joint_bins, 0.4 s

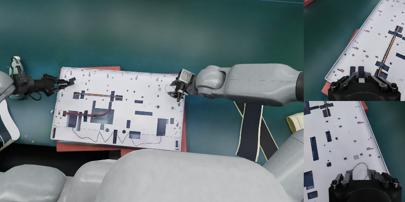R joints 48 54 -116 113 83 -20 -1, 397 -57 110, 14 37 -92, 97 -23 5, 39. L joints 9 -1 57 -92 -42 -3 39, 381 392 107, 34 -54 -77, -88 -48 -5, 14. Camera 115 -2 1073, 22 2 -97, 9 -100 0

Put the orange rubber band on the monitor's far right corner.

124 132 126 125 129 132 130 0 130 126 130 132 128 124 126 0
